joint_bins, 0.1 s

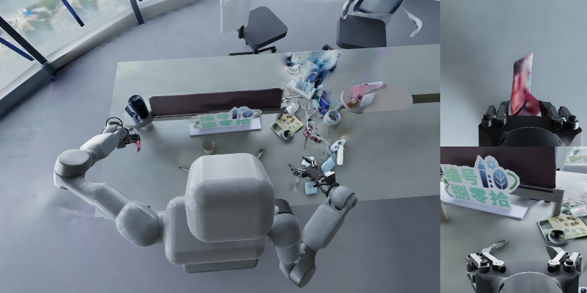R joints 84 -74 -87 116 4 -29 -79, 300 -447 216, 75 33 -58, 39 -92 -1, 89. L joints -36 -35 113 -67 55 -31 4, 552 491 70, 26 -2 -97, -13 99 -5, 49. Camera -27 -22 1292, 38 -2 -93, -7 -100 -1

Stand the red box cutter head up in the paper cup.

128 128 128 128 128 128 128 255 125 134 129 118 137 137 122 100
